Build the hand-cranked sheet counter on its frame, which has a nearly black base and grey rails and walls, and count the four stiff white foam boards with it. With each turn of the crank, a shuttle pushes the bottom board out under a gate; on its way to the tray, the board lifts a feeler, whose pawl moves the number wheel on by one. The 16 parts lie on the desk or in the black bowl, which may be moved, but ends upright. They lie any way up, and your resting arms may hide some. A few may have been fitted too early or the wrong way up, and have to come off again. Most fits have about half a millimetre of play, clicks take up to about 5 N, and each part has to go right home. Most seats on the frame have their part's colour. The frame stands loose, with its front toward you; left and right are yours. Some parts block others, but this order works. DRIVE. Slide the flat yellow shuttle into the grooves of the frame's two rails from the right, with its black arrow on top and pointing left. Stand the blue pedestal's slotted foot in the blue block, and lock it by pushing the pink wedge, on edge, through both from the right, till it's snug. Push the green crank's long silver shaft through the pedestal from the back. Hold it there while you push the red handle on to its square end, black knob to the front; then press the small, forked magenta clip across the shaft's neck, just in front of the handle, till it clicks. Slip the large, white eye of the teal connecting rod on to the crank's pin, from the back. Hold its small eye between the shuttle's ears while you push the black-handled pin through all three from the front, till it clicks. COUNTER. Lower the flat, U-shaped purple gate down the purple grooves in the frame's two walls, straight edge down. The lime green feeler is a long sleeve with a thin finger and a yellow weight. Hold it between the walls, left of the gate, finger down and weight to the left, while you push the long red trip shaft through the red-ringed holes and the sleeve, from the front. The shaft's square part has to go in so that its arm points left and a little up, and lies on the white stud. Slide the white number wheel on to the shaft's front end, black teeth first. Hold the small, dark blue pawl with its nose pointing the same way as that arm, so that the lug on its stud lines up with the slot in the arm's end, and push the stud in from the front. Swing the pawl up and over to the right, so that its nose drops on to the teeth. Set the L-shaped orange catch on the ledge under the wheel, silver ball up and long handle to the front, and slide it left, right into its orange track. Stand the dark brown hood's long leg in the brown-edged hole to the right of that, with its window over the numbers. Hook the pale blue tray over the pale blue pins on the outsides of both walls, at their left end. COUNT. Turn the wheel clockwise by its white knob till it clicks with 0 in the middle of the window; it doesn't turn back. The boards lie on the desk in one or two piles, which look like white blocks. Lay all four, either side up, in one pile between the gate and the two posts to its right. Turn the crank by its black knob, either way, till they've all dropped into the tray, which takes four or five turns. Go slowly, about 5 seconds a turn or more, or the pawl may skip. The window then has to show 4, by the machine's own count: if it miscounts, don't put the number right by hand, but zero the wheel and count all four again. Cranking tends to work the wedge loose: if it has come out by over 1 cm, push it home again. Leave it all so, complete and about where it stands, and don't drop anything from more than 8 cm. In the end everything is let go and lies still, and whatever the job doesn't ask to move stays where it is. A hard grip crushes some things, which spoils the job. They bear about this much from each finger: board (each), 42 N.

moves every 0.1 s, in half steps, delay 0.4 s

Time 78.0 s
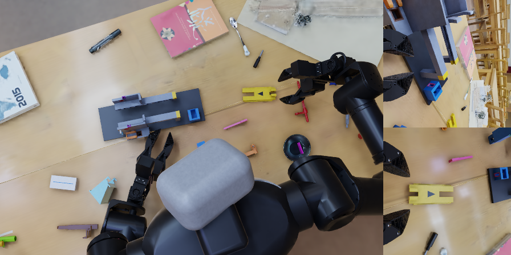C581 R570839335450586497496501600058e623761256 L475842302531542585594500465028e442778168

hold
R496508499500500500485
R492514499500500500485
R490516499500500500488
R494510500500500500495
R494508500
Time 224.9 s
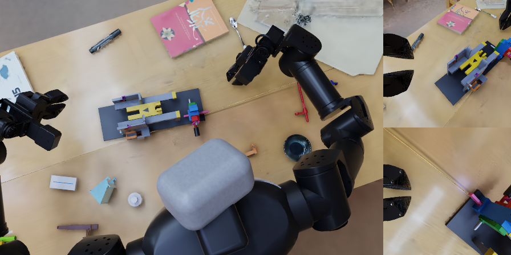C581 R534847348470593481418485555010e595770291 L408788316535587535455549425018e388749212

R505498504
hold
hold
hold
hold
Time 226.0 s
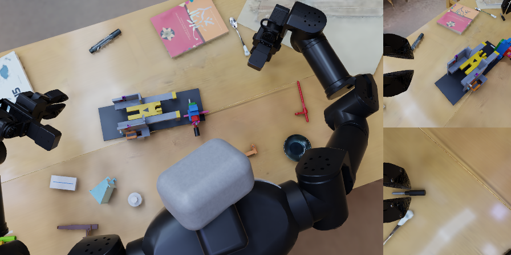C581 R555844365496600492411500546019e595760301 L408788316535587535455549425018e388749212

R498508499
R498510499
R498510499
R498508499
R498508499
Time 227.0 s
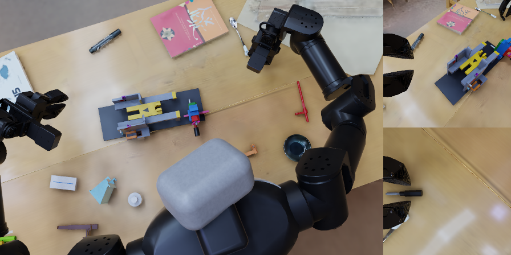C581 R555849364496600492411500546027e593761301 L408788316535587535455549425018e388749212

R498506499
R500508500
R498506499499498502473
R498502499499500502473
R498502499500500500481
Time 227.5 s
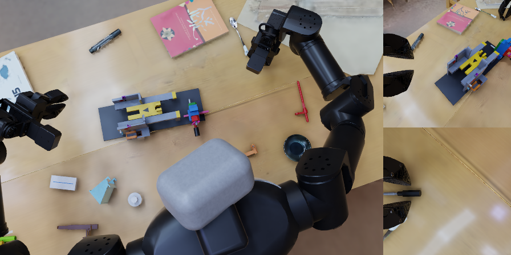C581 R554851364496600492411500546027e593761301 L408788316535587535455549425018e388749212

R499502497500500500490
R499502497500500500490
R499502497500500500490
hold
hold
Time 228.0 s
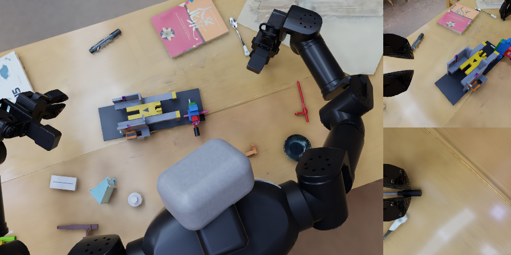C581 R554851364496600492411500546011e592761302 L408788316535587535455549425018e388749212

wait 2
R499498502e500498500
R490488509504500501490e504496501
R477470518506502500490e508492501
R462452523510504501490e512488502
R450438523512504502490e516486503
R445430513512502502490e518482504
R437424498509502503490e520480505
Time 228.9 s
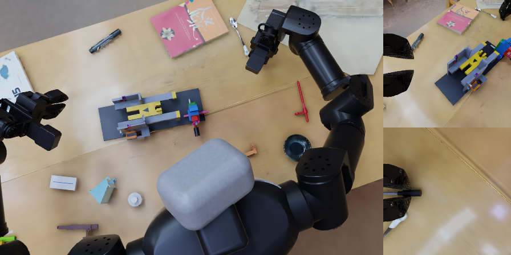C581 R553850365496600493411499546011e593761301 L408788316535587535455549425018e388749212

R435424480505502504490e521478505
R433426460502502505490e522478503
R440430441499502504490e523478501
R446438422495500502490e523478501
R455444410493500502490e521478501
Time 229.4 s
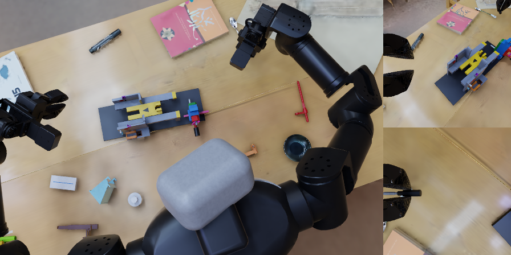C581 R539835366494600501414494551011e597758302 L408788316535587535455549425018e388749212

R465452404492500499490e522478499
R476460403490498499490e519480500
R487466409488498498490e515482499
R494472424490498499490e513486498
R496480444492498497490e511488499
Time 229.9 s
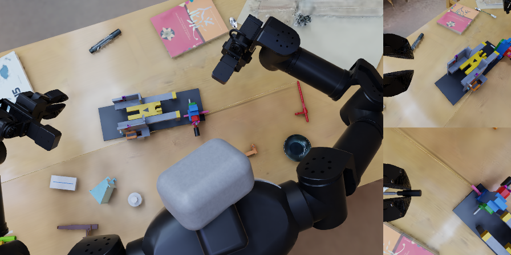C581 R526820347491600497416494555012e603753302 L408788316535587535455549425018e388749212

R501486466e506492500
R499492489e504496499
R502496501
R501496503
R501496503
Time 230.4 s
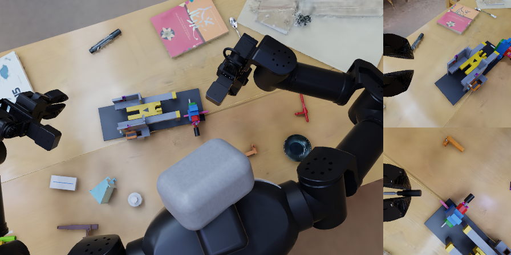C581 R523813327493599487416501554012e606749301 L408788316535587535455549425018e388749212

R501496503
R501496503
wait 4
R490502492499502502490e496504501
R462508470496504507490e484514503
R427514437490506511490e468526506
R406518404485508514490e455536508
R397512387484508516490e447542507
R402506378485508514490e444542504
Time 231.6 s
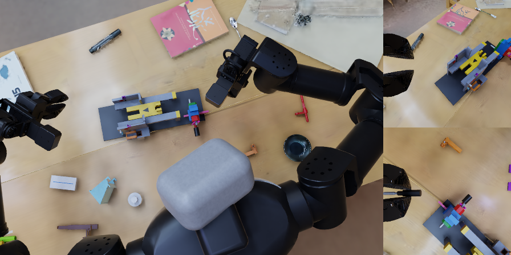C581 R522813326492599487417501556012e605750302 L408788316535587535455549425018e388749212

R415504378483506511490e442540501
R433500388487504508490e447534501
R454498412490504505490e458526498
R473496444494502504490e475516498
R488498479e492506499
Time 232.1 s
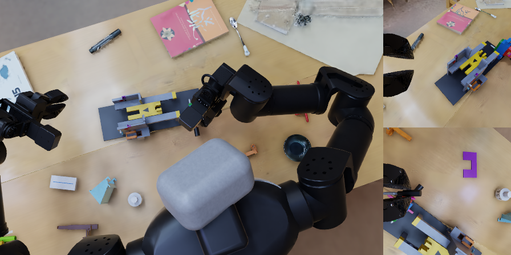C581 R498815301479595476423499564012e594758303 L408788316535587535455549425018e388749212

R496500492
hold
hold
hold
hold
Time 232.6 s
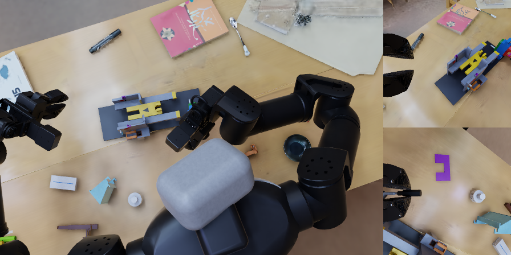C581 R490815286474592471425500567012e586763303 L408788316535587535455549425018e388749212

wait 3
L506504500e501502498
L528512499501500492500e503506492
L558522492500500481500e504510482
L582534484500500470500e507514473
L603540476498498463500e510518463
L619542469495494458500e511518455
L630538460495492454500e513516450
L633536452492486449500e513514443
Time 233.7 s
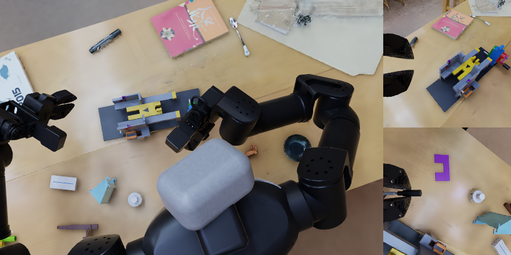C581 R490815286474592471425500567012e586763303 L416790316543582537461554426018e389750209

L630530447488482447500e514510439
L623526443484478448500e515504438
L613520442480472447500e515498438
L602522438475468449500e516494436
L587524437473466455500e516488440
